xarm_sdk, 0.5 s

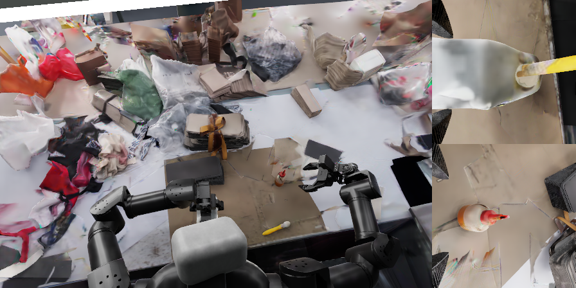R 462 -455 138, 26 56 -79, 91 -42 -1, 92. L 313 9 153, -1 0 -100, -1 100 0, 92. Camera 57 -19 1247, 48 -2 -88, -4 -100 0
right.set_servo_cartesian([461.8, -455.5, 138.0, -179.5, -38.0, 64.6])
right.set_gripper_position(846)
left.set_servo_cartesian([313.4, 9.2, 153.2, 179.9, -0.5, -179.6])
left.set_gripper_position(842)

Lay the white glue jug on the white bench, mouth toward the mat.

right.set_servo_cartesian([461.8, -455.4, 138.1, -179.5, -38.0, 64.5])
right.set_gripper_position(850)
left.set_servo_cartesian([316.7, 25.0, 153.7, 181.0, -0.8, -173.2])
left.set_gripper_position(702)
